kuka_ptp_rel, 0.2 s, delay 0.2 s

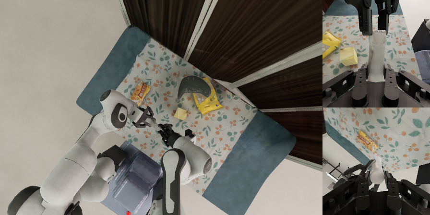R joints 27 -4 -1 -134 62 134 -16, 452 84 274, 1 71 -71, -73 -48 -48, 31. L joints 23 -4 -17 -140 -53 117 85, 452 150 220, 0 -70 -71, -100 1 -1, 28. Camera 518 121 1217, 3 3 -100, 56 -83 0

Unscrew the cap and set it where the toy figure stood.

R: PTP_REL {A1 0.06, A2 -0.31, A3 -0.05, A4 -0.26, A5 0.13, A6 0.32, A7 -16.94}
R: GRIP(0.0)
L: PTP_REL {A1 -0.06, A2 -0.04, A3 -0.04, A4 -0.06, A5 0.01, A6 0.14, A7 -0.10}
L: GRIP(0.4)
